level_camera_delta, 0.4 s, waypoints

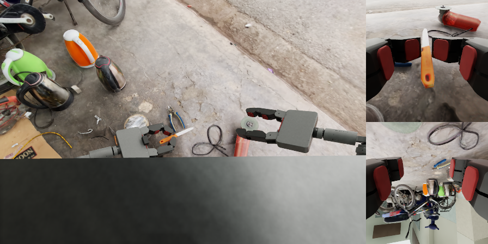R 318 809 363, -71 57 41, -50 0 -86, 106. L -45 890 318, 85 38 37, 38 5 -92, 2. Base. Camera 989, 0 91 41, 100 0 0

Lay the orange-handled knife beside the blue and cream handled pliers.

R501499500500500500500 L500499501500501499498 B504500495
